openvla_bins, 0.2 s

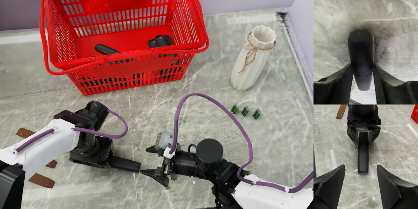R -27 147 766, -95 -11 30, 24 -87 43, 56. L -149 166 870, 1 44 90, 24 -87 43, 35. Camera 870, 0 -44 -90

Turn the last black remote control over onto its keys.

128 129 128 128 128 127 154 128 128 128 128 128 128 0
